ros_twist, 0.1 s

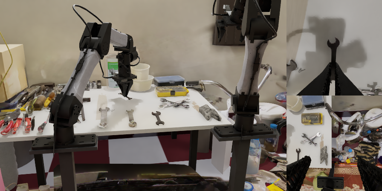R 272 -356 310, 43 2 -90, -2 -100 -3, 94. L 413 82 44, 0 0 -100, 45 -89 0, 9. Camera -845 166 456, 94 -13 -32, -14 -99 0

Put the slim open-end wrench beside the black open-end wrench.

right_twist: {linear: {x: 0.000, y: 0.000, z: 0.000}, angular: {x: 0.00, y: 0.00, z: 0.00}}
right_gripper: {position: 0.094}
left_twist: {linear: {x: -0.113, y: -0.090, z: -0.004}, angular: {x: 0.01, y: -0.01, z: -0.24}}
left_gripper: {position: 0.003}
